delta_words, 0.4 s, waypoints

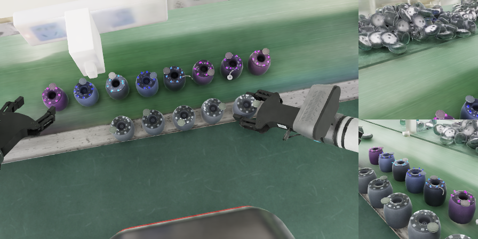R 147 736 248, -70 59 42, 51 0 86, 51. L -299 697 233, 24 59 77, 95 1 -30, 64. Camera 783, 0 96 29, 100 0 0

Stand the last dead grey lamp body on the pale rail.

R left 2 down 10 away 6 tipaway 0 close 9 L right 0 open 1
